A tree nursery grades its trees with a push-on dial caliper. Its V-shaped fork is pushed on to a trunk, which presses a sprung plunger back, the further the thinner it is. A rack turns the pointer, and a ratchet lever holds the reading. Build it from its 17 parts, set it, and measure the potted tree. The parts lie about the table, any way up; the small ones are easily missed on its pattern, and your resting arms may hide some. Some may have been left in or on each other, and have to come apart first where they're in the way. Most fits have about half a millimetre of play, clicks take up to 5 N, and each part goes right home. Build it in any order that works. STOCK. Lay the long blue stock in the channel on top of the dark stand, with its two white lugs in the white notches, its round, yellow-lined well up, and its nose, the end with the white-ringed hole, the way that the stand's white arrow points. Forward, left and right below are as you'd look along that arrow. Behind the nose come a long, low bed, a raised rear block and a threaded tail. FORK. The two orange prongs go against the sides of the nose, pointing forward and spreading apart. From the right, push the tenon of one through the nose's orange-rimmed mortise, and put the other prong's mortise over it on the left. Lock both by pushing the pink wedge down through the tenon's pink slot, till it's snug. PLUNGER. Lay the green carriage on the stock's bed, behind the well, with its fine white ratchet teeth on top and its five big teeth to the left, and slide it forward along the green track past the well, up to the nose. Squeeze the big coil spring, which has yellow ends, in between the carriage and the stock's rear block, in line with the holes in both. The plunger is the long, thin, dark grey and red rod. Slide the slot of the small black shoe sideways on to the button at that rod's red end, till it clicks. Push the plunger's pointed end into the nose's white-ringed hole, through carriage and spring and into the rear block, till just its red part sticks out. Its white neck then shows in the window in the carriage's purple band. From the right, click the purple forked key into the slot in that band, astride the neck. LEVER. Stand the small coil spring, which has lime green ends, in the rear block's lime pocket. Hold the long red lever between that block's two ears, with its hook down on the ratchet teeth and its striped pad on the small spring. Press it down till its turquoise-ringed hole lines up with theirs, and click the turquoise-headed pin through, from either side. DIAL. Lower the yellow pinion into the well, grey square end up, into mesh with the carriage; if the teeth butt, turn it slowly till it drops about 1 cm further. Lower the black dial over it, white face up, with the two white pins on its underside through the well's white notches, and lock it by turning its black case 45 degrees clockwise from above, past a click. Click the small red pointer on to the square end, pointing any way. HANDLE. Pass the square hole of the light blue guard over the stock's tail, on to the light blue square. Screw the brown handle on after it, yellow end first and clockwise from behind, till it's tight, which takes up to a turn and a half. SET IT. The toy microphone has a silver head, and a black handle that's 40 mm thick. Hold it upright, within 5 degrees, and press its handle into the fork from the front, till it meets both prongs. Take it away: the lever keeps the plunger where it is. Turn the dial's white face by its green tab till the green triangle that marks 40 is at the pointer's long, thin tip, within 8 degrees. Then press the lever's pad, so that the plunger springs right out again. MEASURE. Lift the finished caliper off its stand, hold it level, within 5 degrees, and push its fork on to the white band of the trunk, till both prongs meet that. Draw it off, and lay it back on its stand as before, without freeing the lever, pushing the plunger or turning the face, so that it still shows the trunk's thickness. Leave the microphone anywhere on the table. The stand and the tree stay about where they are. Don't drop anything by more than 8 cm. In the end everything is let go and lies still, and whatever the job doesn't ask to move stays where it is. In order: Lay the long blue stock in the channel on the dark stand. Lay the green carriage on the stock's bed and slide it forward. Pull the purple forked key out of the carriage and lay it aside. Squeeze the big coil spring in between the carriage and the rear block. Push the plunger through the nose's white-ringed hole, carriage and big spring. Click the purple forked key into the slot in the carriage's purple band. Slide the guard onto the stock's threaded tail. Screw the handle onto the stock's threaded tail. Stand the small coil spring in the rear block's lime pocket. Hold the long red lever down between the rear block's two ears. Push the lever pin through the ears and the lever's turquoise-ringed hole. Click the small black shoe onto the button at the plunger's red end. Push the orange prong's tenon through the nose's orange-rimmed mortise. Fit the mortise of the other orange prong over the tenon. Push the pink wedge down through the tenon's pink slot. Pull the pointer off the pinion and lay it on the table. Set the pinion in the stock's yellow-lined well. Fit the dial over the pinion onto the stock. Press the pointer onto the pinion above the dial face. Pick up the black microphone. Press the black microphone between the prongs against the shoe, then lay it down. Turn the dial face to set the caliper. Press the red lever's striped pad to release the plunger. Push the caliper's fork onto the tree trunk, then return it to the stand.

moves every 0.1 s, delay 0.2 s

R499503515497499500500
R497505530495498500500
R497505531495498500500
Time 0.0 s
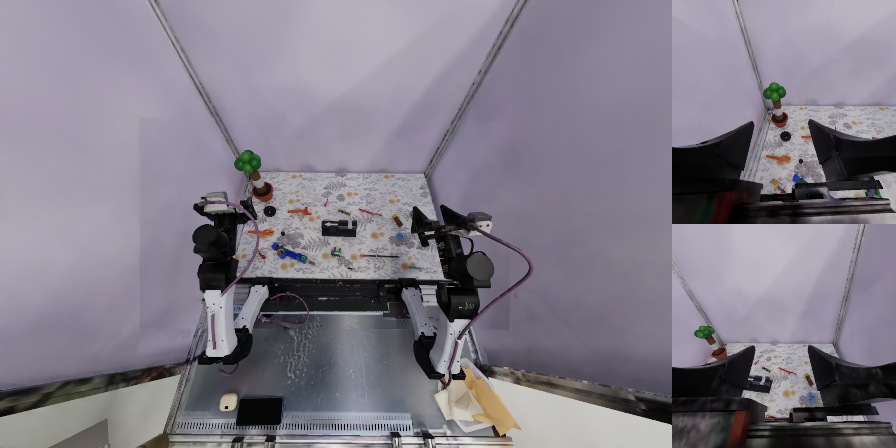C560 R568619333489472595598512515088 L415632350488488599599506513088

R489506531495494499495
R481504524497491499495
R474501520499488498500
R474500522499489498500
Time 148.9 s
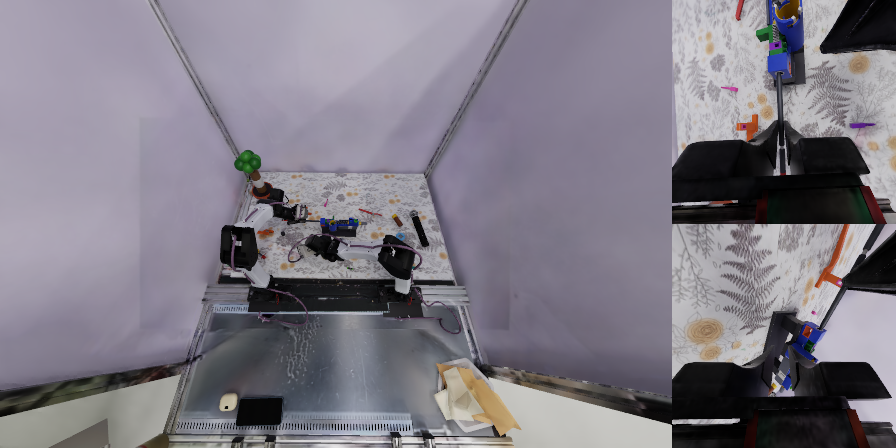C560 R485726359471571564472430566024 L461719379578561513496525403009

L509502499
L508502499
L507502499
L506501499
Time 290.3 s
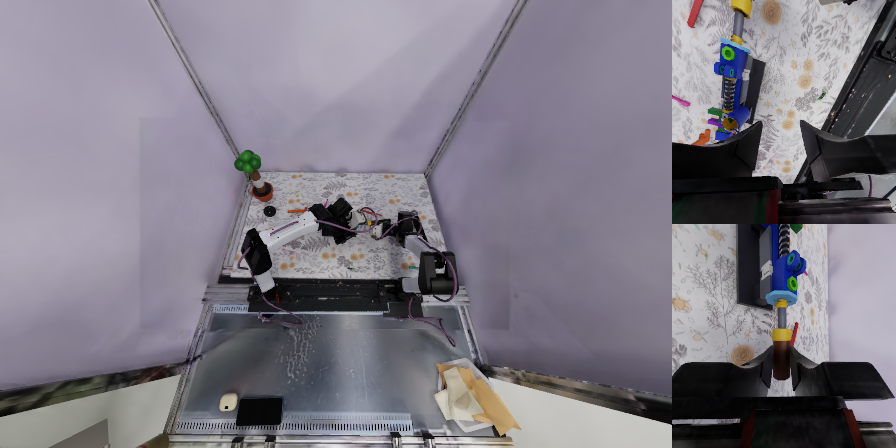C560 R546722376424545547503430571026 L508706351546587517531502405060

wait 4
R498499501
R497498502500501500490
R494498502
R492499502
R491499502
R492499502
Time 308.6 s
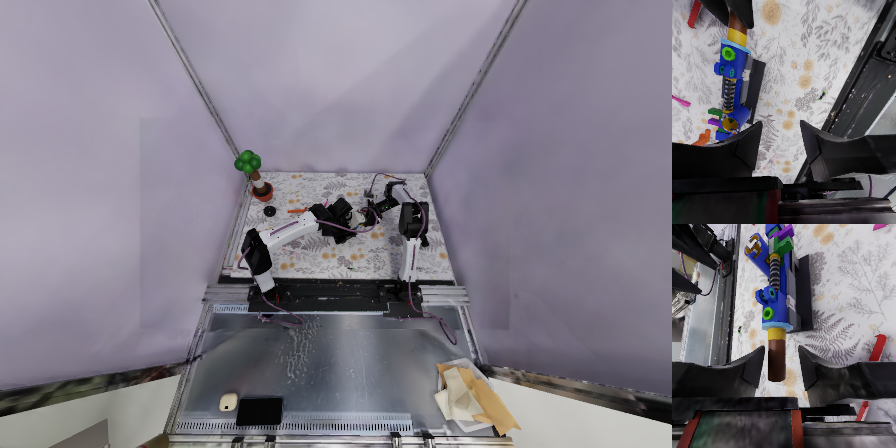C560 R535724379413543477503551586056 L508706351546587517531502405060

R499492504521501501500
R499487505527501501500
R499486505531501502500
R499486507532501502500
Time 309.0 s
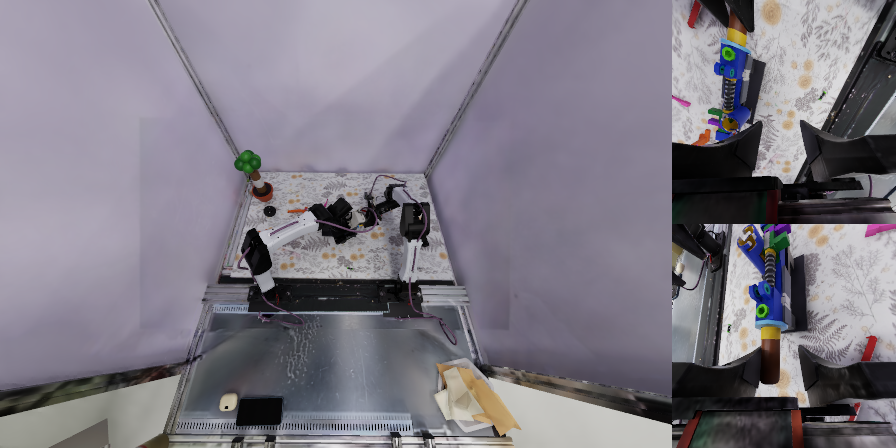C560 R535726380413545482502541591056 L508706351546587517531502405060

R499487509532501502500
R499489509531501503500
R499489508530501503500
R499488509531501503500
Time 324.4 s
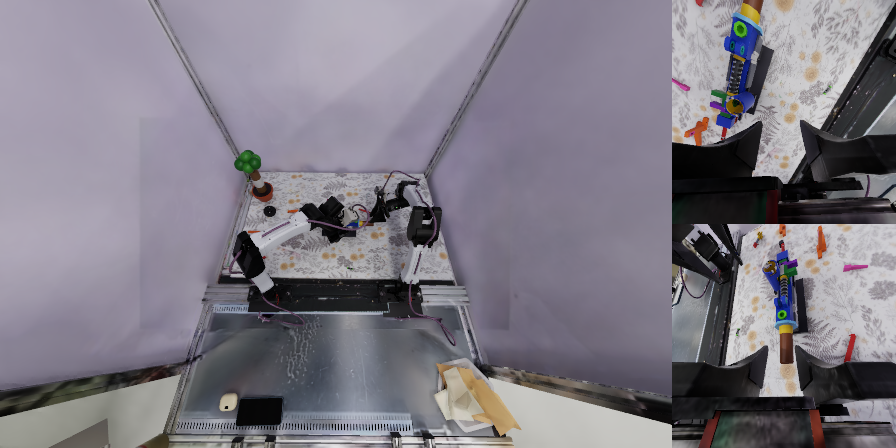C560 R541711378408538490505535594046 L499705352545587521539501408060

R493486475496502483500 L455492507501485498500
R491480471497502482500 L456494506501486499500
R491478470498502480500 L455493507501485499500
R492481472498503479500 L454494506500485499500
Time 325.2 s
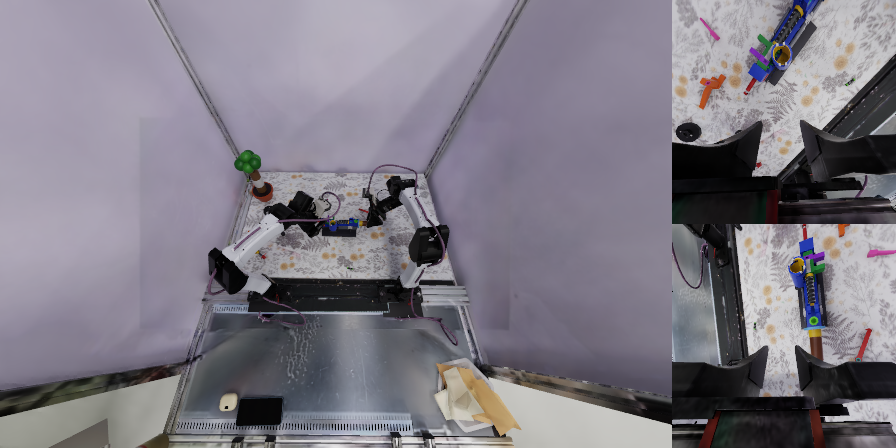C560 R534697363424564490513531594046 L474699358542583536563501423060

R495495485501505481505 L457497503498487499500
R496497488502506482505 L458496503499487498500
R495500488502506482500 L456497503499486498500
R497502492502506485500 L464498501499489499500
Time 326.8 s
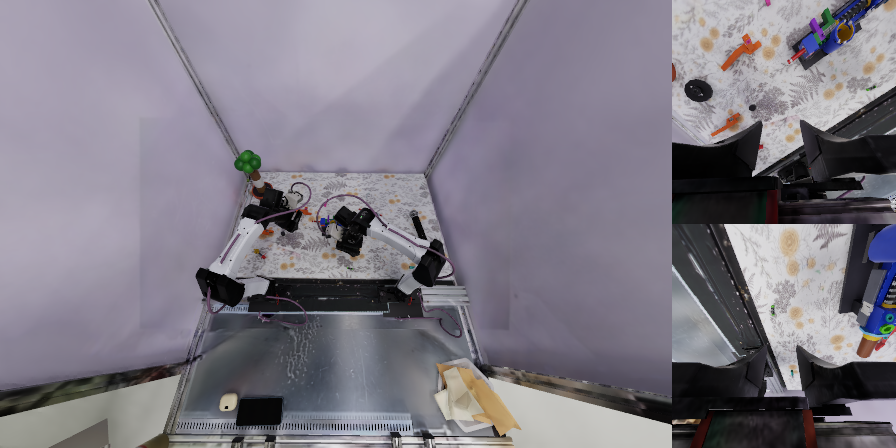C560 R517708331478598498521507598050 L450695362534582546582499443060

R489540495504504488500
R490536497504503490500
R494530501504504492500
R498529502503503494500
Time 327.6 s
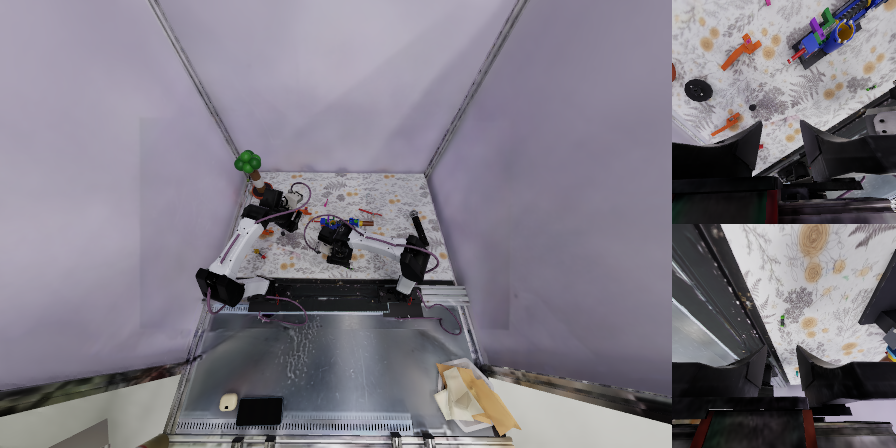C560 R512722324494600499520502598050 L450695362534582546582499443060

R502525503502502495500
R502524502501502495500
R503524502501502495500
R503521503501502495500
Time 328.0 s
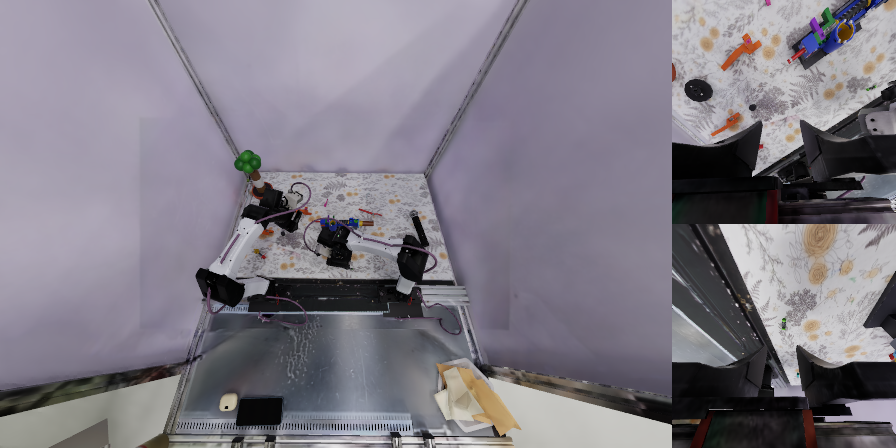C560 R511725324496600499520502598050 L450695362534582546582499443060

R503519503502502496500
R503517504502502496500
R504516503502502496500
R504515504502502496500
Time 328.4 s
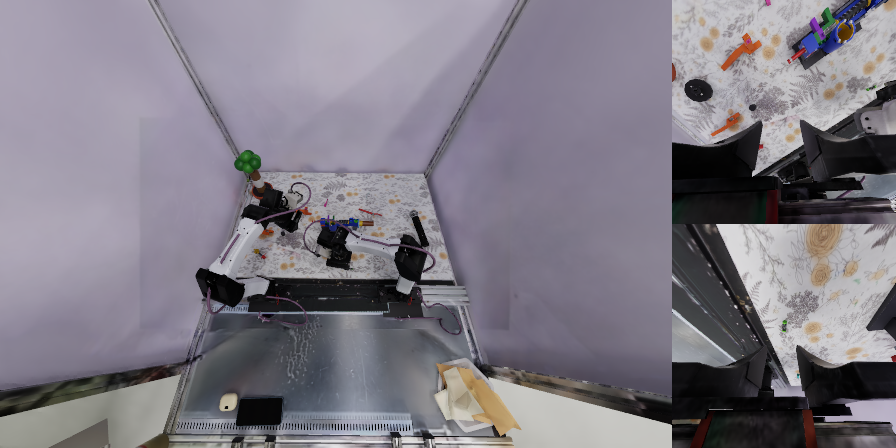C560 R511727323496600498520502598050 L450695362534582546582499443060

R504515504502502496500
R503513503501502496500
R501508503501502498500
R500503502
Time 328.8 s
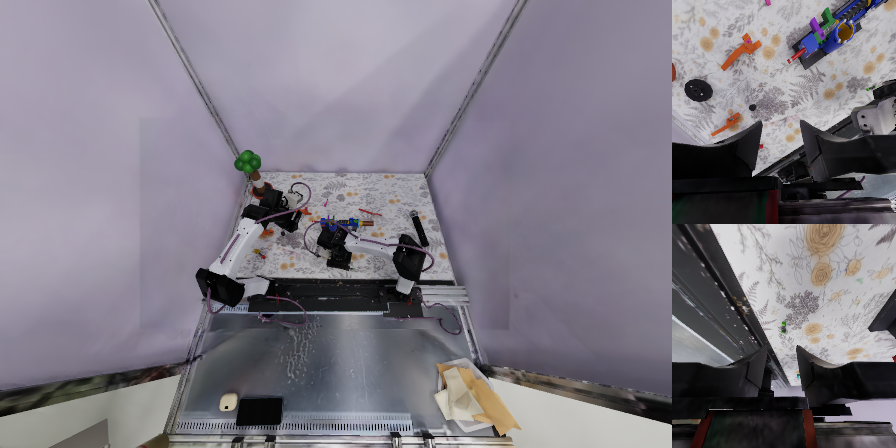C560 R512729324499600499520501598050 L450695362534582546582499443060

hold
hold
hold
hold
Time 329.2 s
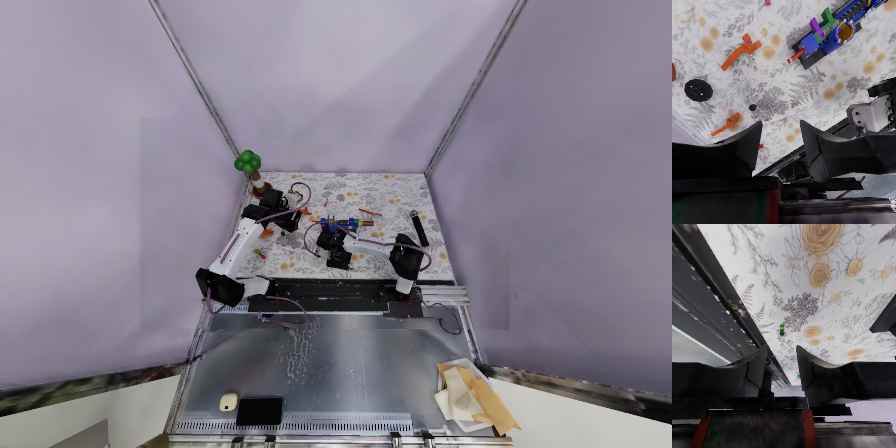C560 R512731324500600500522500598050 L450695362534582546582499443060

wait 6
R499506502500501500488
R496514504501502501488
R496521504501502500485
R496524503500502499493
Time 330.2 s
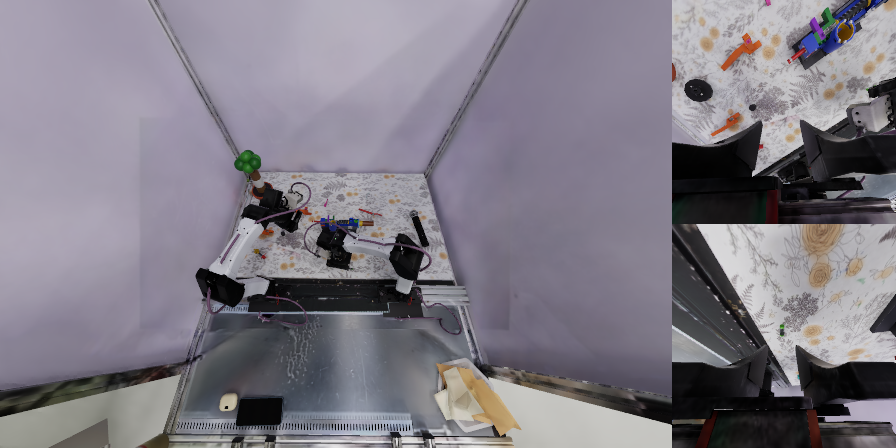C560 R512731324500600500522500598043 L450695362534582546582499443060

R496520503500502499495
R497519503
R497516503
R497516503
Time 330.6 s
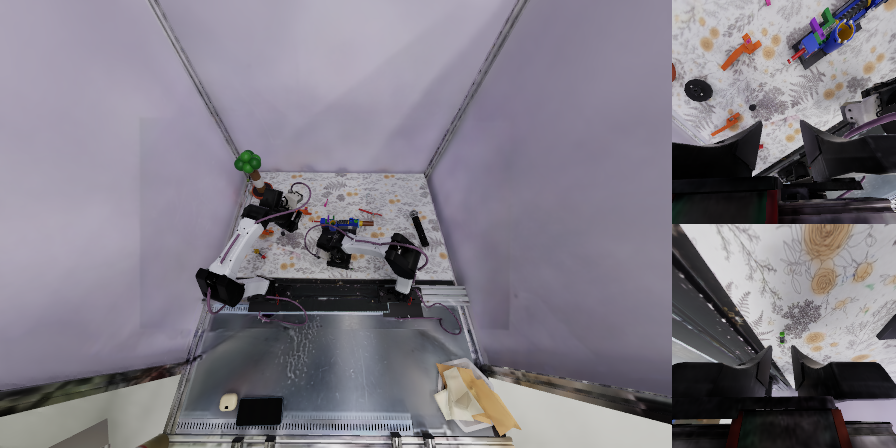C560 R512736324501600500523500597033 L450695362534582546582499443060

R499516502500500499500
R500515502
R501515501500500498500
R501515501
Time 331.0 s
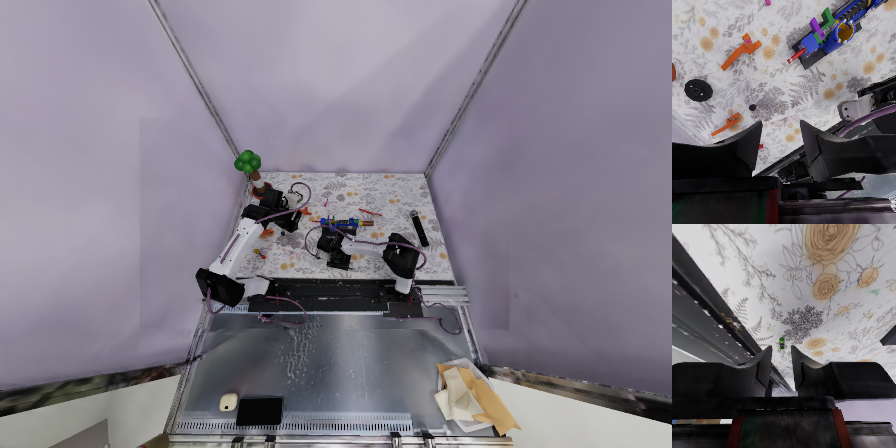C560 R512739324500600500523500597033 L450695362534582546582499443060

R501513501
R501510501
R499507502
R499506502
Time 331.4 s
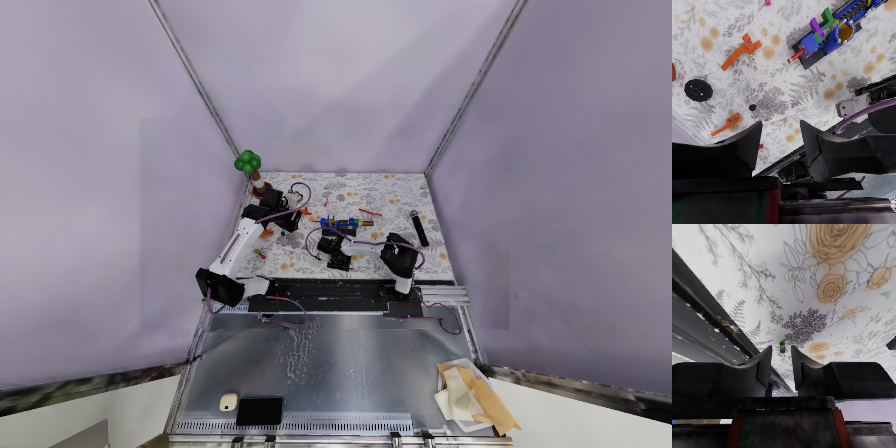C560 R513742324501600499523500597033 L450695362534582546582499443060

R499506502
R500506502
R500505502
R500503501
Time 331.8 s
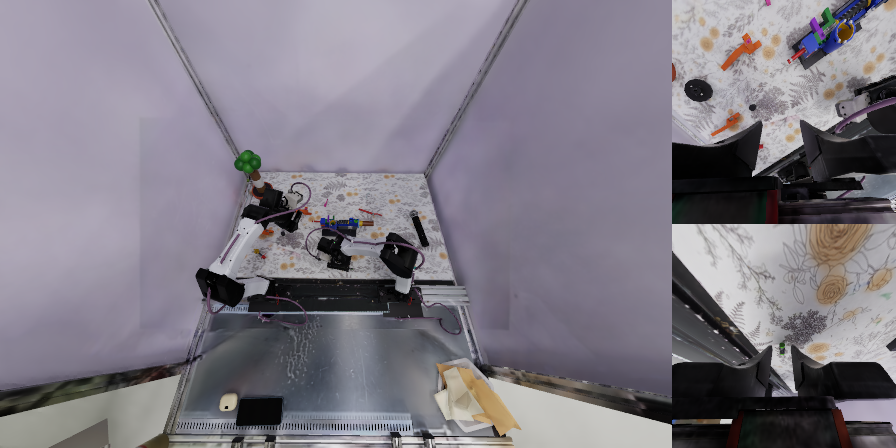C560 R512742324501600500523500597033 L450695362534582546582499443060

hold
hold
hold
hold
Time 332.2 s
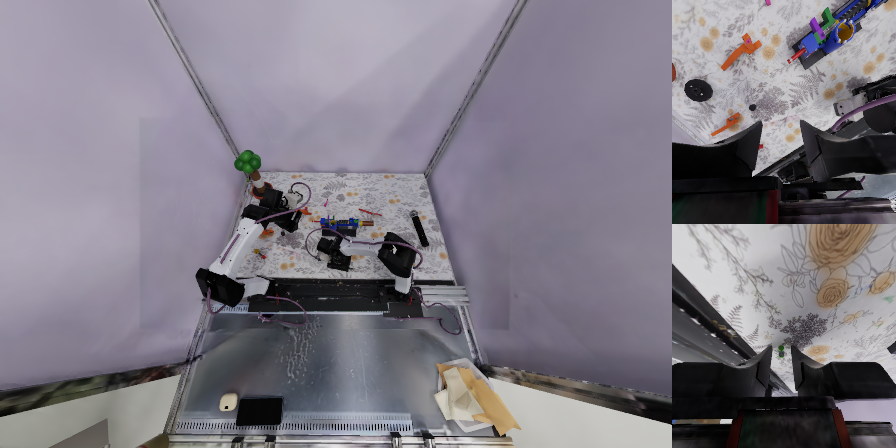C560 R512743324502600500523500597033 L450695362534582546582499443060

R500500500499500499468
R500500500499500499468
R500499500499500499481
R500499500500500500493
R500499500500500500493
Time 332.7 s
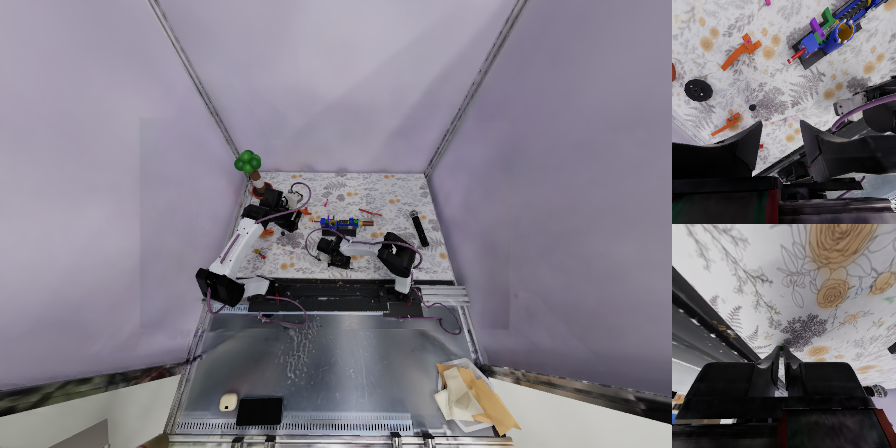C560 R512744324502600500523500597008 L450695362534582546582499443060

R500499500500500500493
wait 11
R501490501500501499493 L507501503501500495500
R503481501 L515501507502500490500
R500474508505504502493 L523501509503500485500
R499472514509507506493 L529498511505501481500
R500471520514510511493 L535501511505501476500
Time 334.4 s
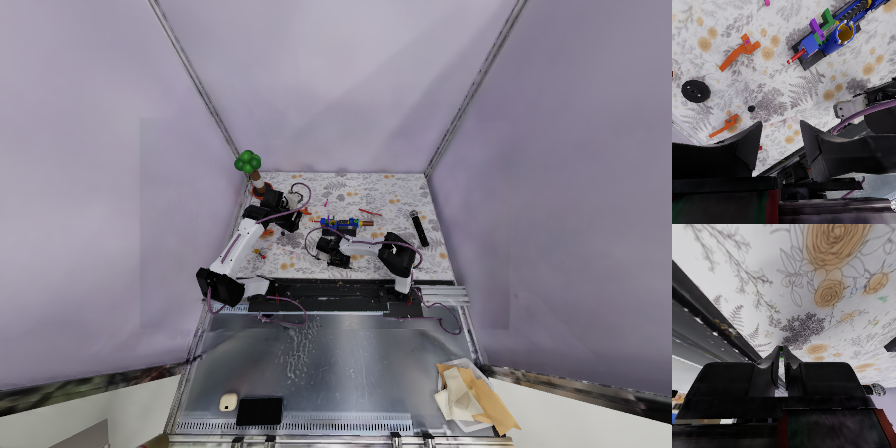C560 R512742325502600500523500597008 L451697362535581546582497443060

R500470525518512515493 L540504509505501473500
R503474526520514515493 L543506508505501470500
R505480527520515515493 L545503510506501468500
R504483528520516515493 L546500512507501466500
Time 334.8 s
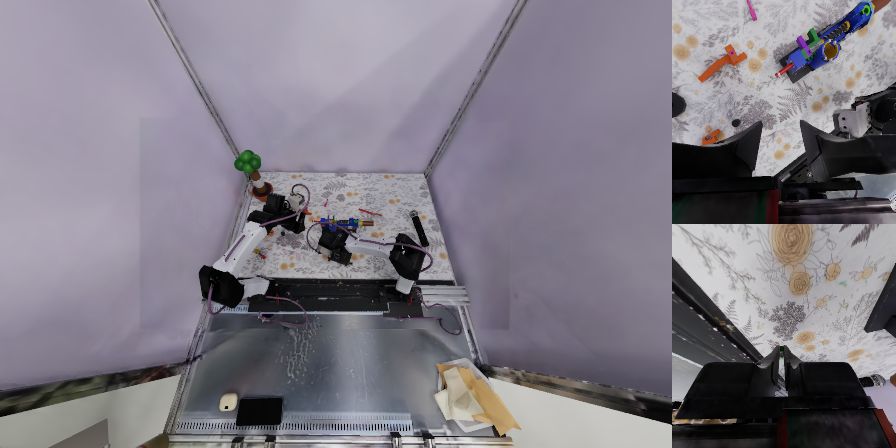C560 R512734329494599511531491595008 L458703364548574547581483444060

R503483530520516516493 L548496513508502465500
R501481531521516517493 L549492512510503465500
R500479532522516518493 L550490512510504464500
R500478533523516518493 L550490511510504464500
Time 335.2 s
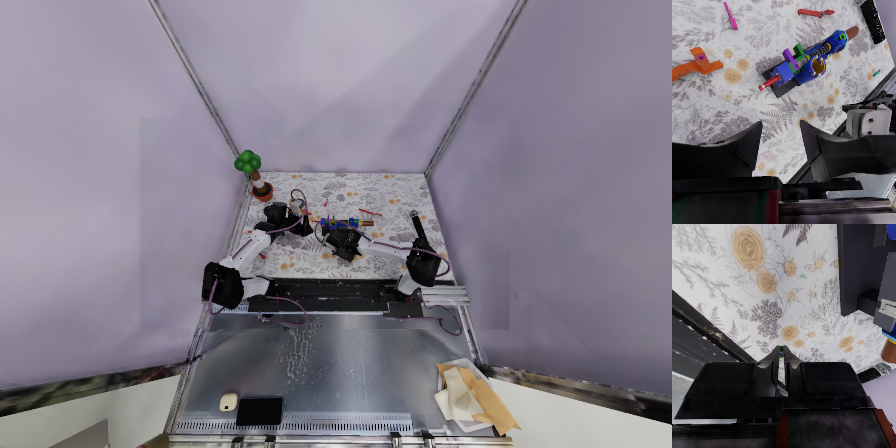C560 R515729335486595528545481587008 L467712365564559549576462447060

R500478533523516519493 L548489510511504464500
R500477534523516519493 L541495504508504470500
R500476534523516519493 L534499500505504476500
R498480527518512515493 L524490500505504483500
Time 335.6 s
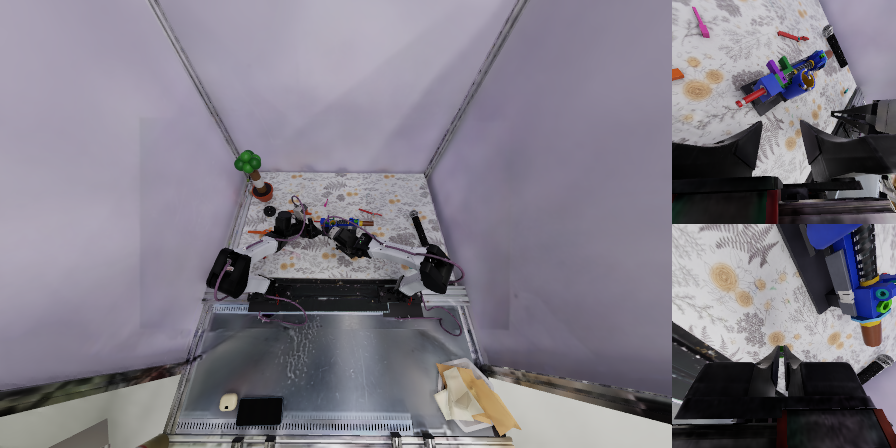C560 R516725342478586547559474576008 L478720366577539551564443448060

R498479527519513516493 L521496497503504486500
R499478528519513516493 L520505494501504488500
R500481524516511514493 L517508492500504491500
R501477526518513516493 L513502493500504494500
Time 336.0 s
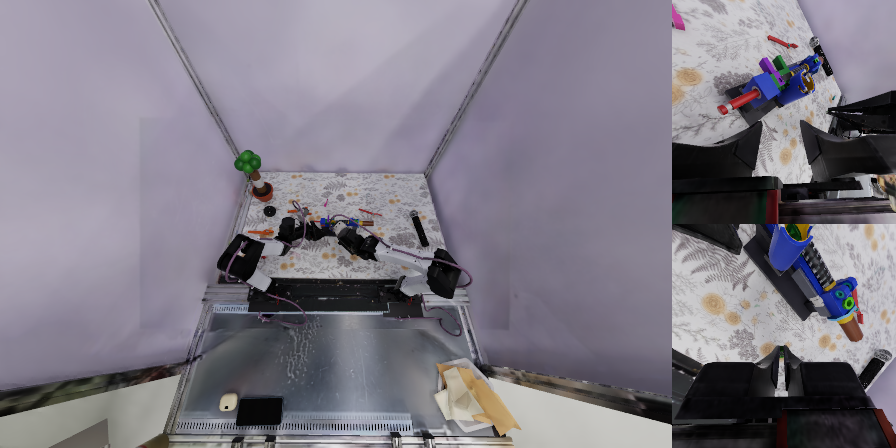C560 R517721348475575561570470565008 L484724366581529550555434449060

R501474527520514517493 L510486498505503494500
R503473529522515519493 L509482501506503495500
R504469531524516520493 L508485499505503496500
R504467533525517522493 L508488498504504497500
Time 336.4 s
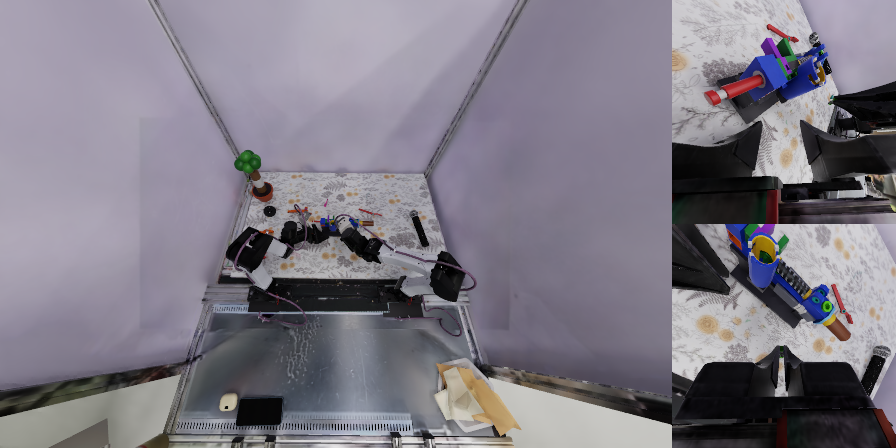C560 R518718354475564572579470554008 L486729365583528549552430451060

R504465533525517522493 L507490498503503497500
R505463532525518523493 L505492499502502498500
R506461531526518523493 L503494501
R507461529526518523493 L501496502
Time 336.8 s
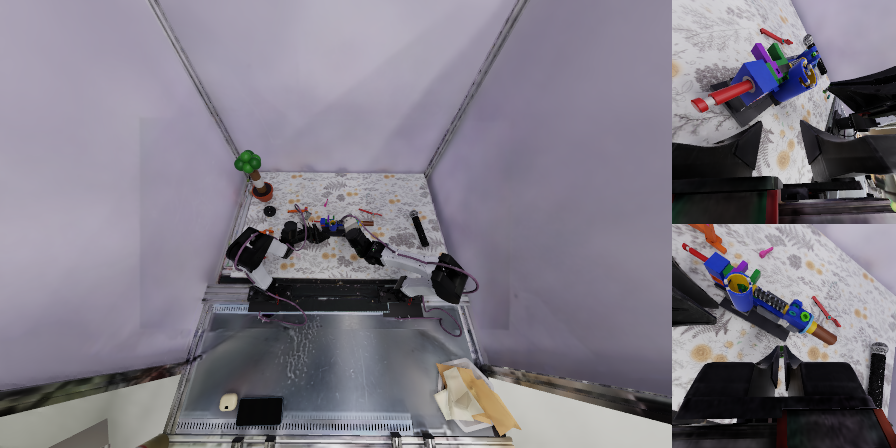C560 R519713361478547585588473538008 L487727364584525548550430448060

R508463528526518523493 L500496502
R510465527525518523493 L500496502
R512467525525518522493 L500497503
R512472522523516521493 L500498503
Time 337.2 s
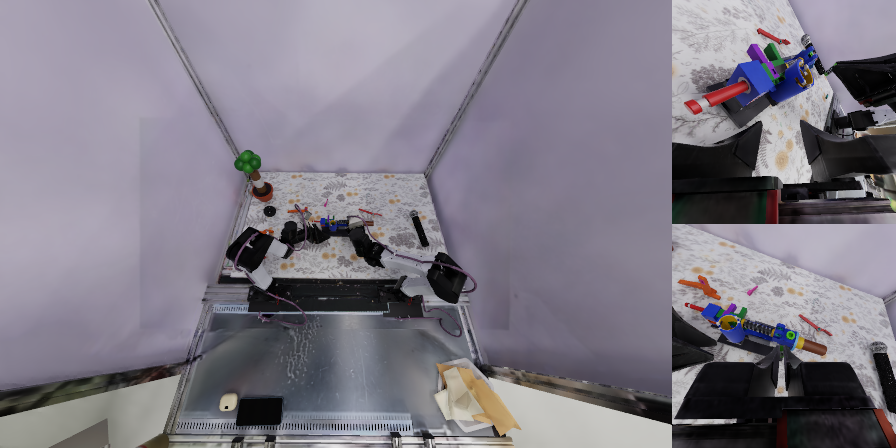C560 R520706368485526595596482520008 L488726364585524547549430447060

R511477518522515518493 L500500502
R510485515517512514493
R510489513513509510493 L499502500
R510488509510506508493 L499502500
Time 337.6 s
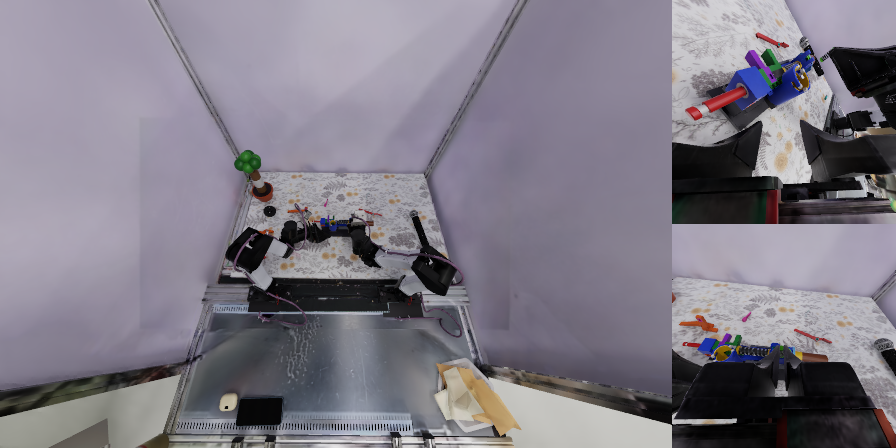C560 R521704375495508600600495505008 L488725364585523547548431446060

R509492505508504505493 L499502500
R507497501505503503493 L499502500
R507502500504502501493
R508505499
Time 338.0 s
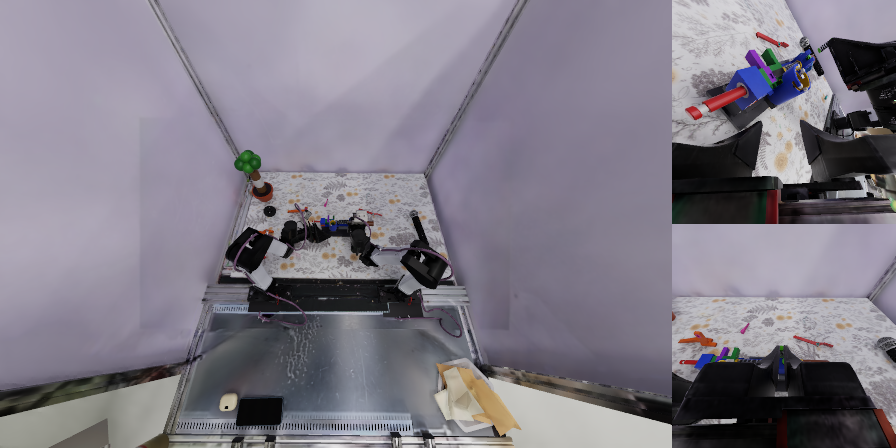C560 R522703378501501600600500499008 L488725364585523547548431447060

R508505499502502500493
R507504499
R507500500
R507499499
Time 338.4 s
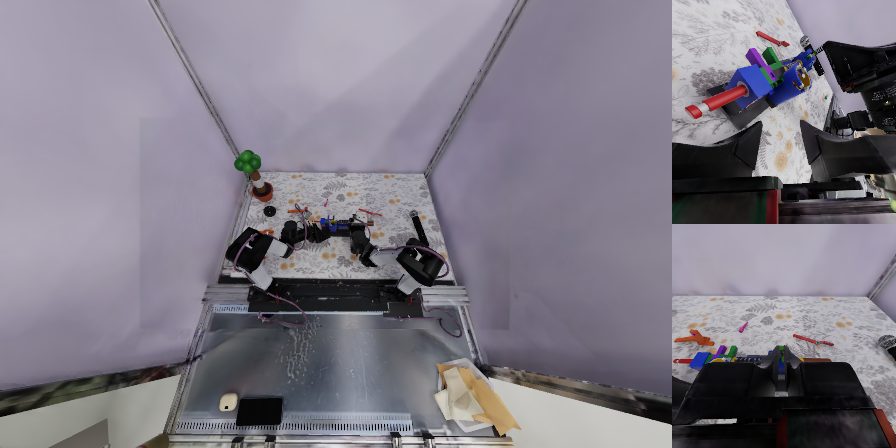C560 R522705378501501600600500499008 L488726364585523547549430447060

R507498499503501501493
R506497499503501501493
R506498499
R506498499
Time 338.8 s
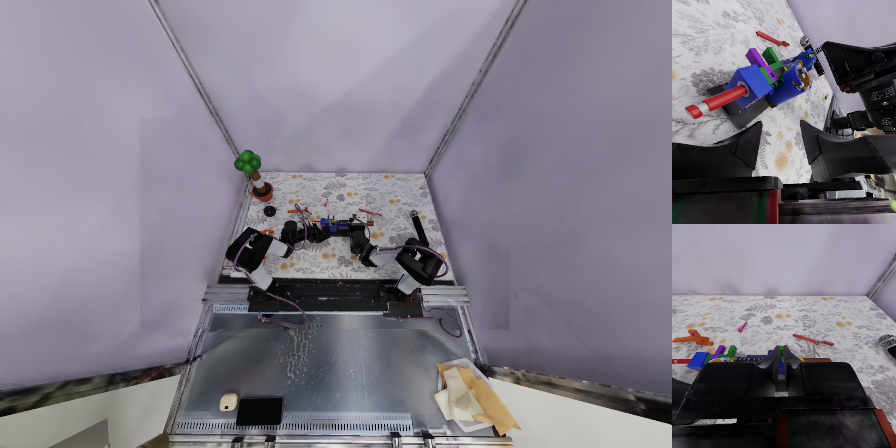C560 R523706378501501600600500499008 L488726364585523547549430447060

R505498499
R503497500
R502498500
hold
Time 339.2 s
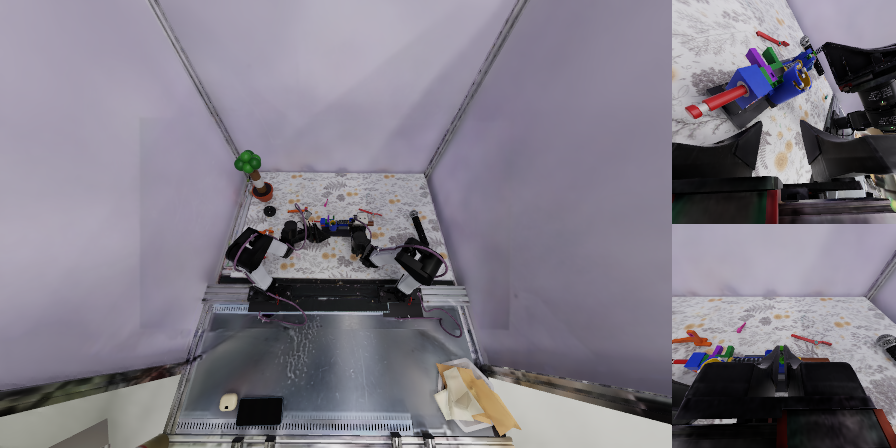C560 R524706378502500600600500498008 L488726364585523547549430447060

hold
hold
hold
hold
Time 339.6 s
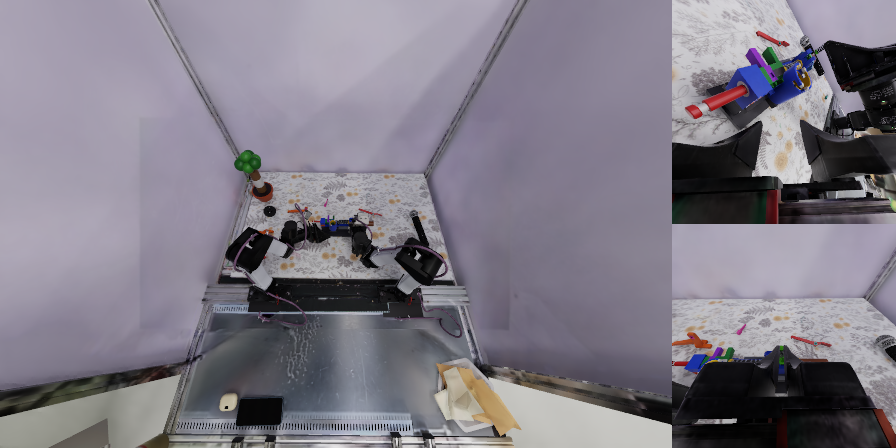C560 R524705378502499600600500498008 L488726364585523547549430447060

R501504500497500498493
R502507500495501496493
R502509500493501495493
R501506500495501497493
hold
R499496502
R499496502
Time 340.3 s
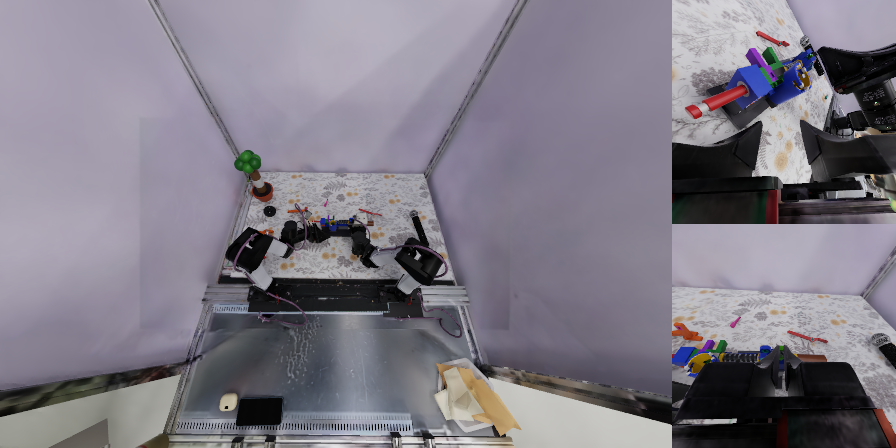C560 R525709378503503600600494497008 L488726364585523547549430447060

R499496502
R499496501
R499497501
R499497500
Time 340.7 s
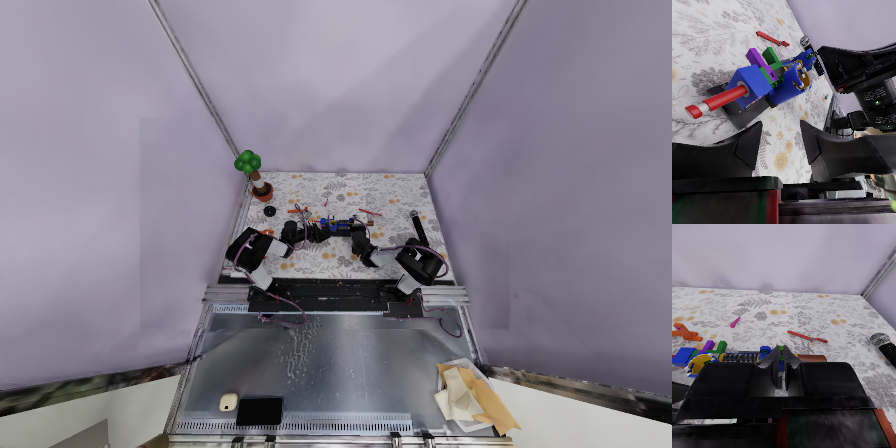C560 R525708378503504600600495497008 L488726364585523547549430447060

R499497500
R499497500
R499497500
R499497500
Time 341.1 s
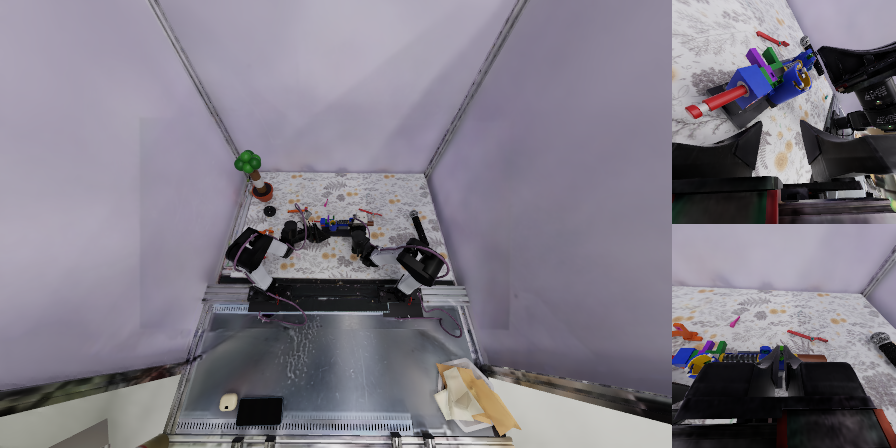C560 R525708378504505600600495496008 L488726364585523547549430447060

R499497500
R499497500
R499497500
R499497500
R499497500
R499498500
R499498500
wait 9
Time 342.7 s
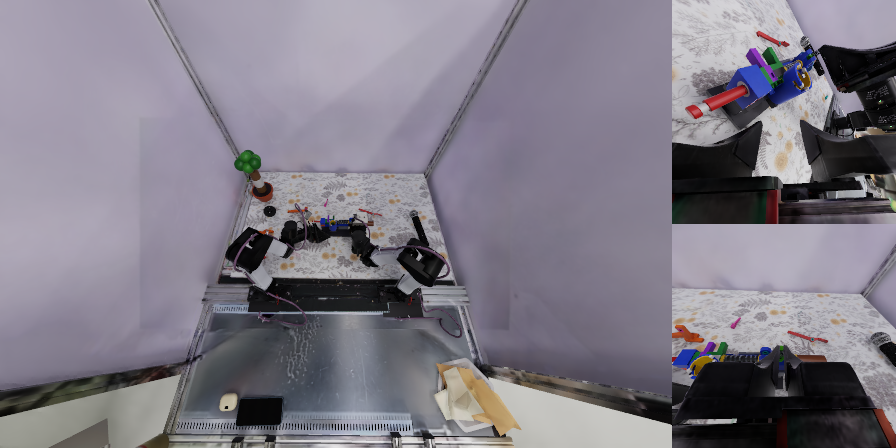C560 R525708378504504600600496496008 L488726364585523547549430447060

R498500500
R497500500
R497500500
R498502500
R499503499
R499504499
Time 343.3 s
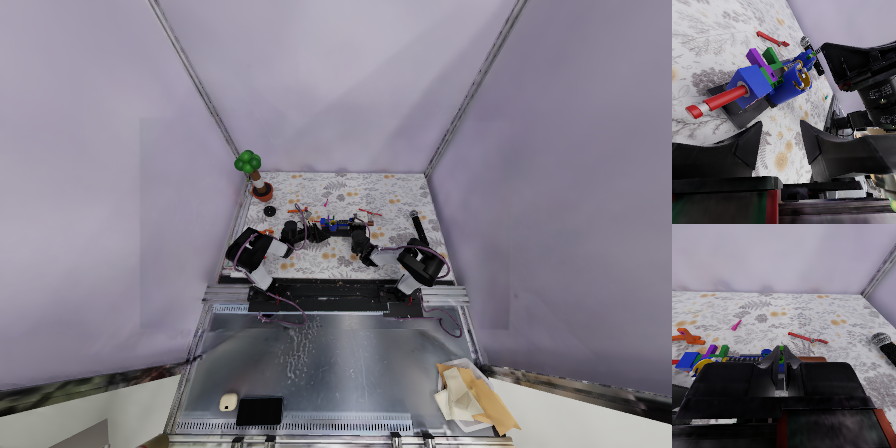C560 R525707378504503600600497496008 L488726364585523547549430447060

R499504499
R498504499
R499504499
R499504499
R499503499
R499503499
R499504499
R500503500
R500503500
R500503500
R500503500
R500502500
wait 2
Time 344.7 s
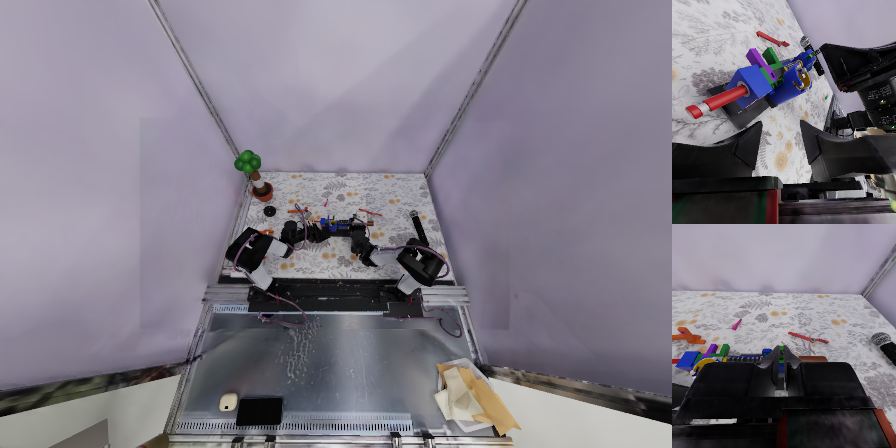C560 R525707378504504600600496496008 L488726364585523547549430447060

hold
R501501500500500501493
R501502500
R501503500
R501505500
R501505500
R501504500
R502503500
R502502500502500503493
